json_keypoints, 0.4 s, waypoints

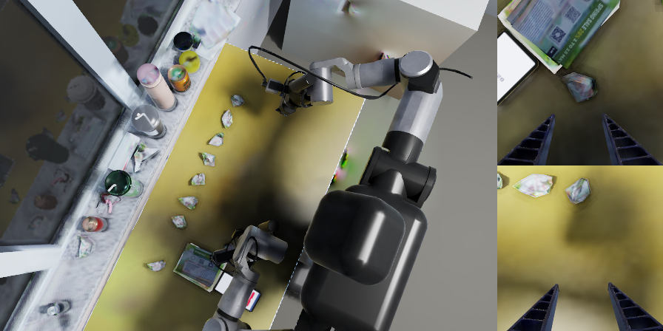R 345 -422 111, 43 6 -90, 15 -99 0, 57. L 269 117 77, 26 23 -94, 66 -75 0, 55. Camera 253 53 1429, 7 -16 -98, -91 -41 0
{"right": {"points": [293.2, -429.3, 219.1, 339.4, -383.5, 111.1, 351.1, -460.1, 111.4]}, "left": {"points": [236.9, 89.5, 189.3, 293.3, 88.5, 76.9, 243.8, 145.2, 76.7]}}

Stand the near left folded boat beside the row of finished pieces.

{"right": {"points": [293.2, -429.5, 219.1, 339.4, -383.4, 111.1, 351.1, -460.2, 111.3]}, "left": {"points": [260.9, 104.4, 126.3, 317.9, 103.3, 13.8, 265.8, 161.3, 13.8]}}
